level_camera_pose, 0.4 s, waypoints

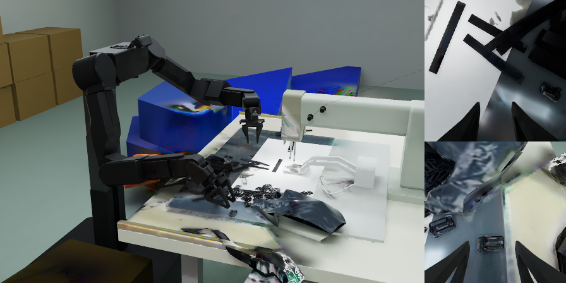R 58 744 1451, 68 66 -31, -35 -8 -93, 56. L 174 714 1966, 3 91 -42, -100 1 -6, 37. Camera 787, 0 34 94, 100 0 0
R514686613568566469465492407056 L544678742503591458400501494037

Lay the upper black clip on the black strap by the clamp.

R516693613568566469465492407055 L544679743503591459400500492038
